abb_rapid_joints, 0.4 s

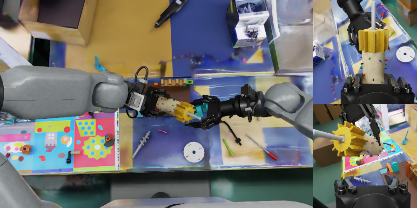R joints 18 16 -83 109 62 -6 -41, 341 -91 226, -1 82 -57, 96 -16 -24, 77. L joints 121 62 -65 -118 -56 6 10, 368 -21 264, 8 -58 -81, -88 33 -33, 50. Camera 136 23 1135, 26 -1 -96, -3 -100 0
T_ROB_R: MoveAbsJ [17.6,15.8,-82.6,108.6,62.2,-6.4,-41.5], vmax, fine, tool0;
T_ROB_R: g_MoveTo 76.9;
T_ROB_L: MoveAbsJ [120.8,61.5,-65.2,-117.7,-55.7,5.6,10.0], vmax, fine, tool0;
T_ROB_L: g_MoveTo 50.5;

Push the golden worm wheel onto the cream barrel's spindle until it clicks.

T_ROB_R: g_MoveTo 77.6;
T_ROB_L: MoveAbsJ [125.2,56.2,-65.8,-118.0,-37.7,-3.5,7.8], vmax, fine, tool0;
T_ROB_L: g_MoveTo 8.8;
